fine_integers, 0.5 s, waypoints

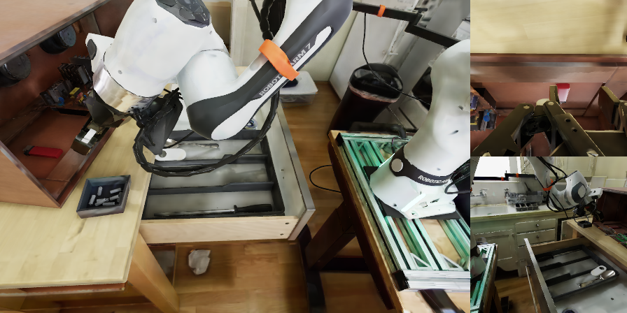R 778 54 76, 66 -6 -75, 10 100 0, 48. Camera 494 381 414, -3 -67 -74, -100 -2 6
77824,5412,7563,1178,24146,-390,4799

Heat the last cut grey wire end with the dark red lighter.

85568,4296,5384,1460,23715,-643,4821
